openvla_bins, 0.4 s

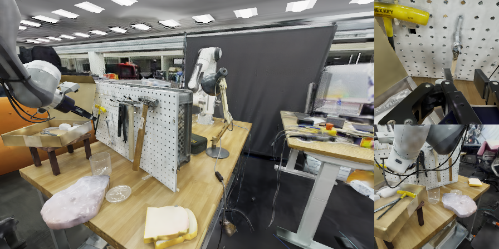R -497 -35 810, 42 42 81, 81 23 -54, 34. Camera 464, 3 -95 -30

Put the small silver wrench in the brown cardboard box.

132 130 131 132 124 117 99
